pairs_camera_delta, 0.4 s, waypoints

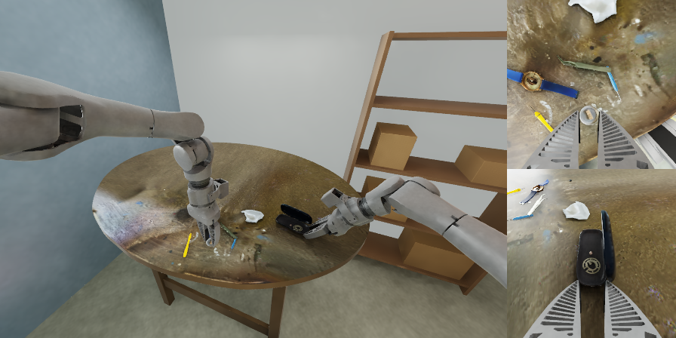R 215 237 777, -50 51 70, 59 -39 71, 41. L -147 242 701, 1 86 52, 81 29 -50, 32. Base. Camera 609, 1 -87 -50

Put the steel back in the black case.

R: rotation rx=-0.1 ry=+0.0 rz=+0.0 grip=-6 | L: position x=+85 y=-38 z=+27 rotation rx=+6.7 ry=+2.6 rz=-3.7 grip=-10 | base forward=+0 left=+0 turn_left=+0.0
